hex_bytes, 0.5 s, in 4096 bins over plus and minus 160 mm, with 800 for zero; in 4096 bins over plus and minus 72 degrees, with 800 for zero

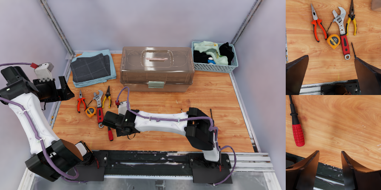R -102 784 246, -20 90 39, 96 10 26, 42. L -373 610 358, 16 74 65, 98 -20 -1, 88. Camera 854, -1 86 50, 100 2 0

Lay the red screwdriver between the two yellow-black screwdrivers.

8B642D88E86782D7F2879800800800800800800000
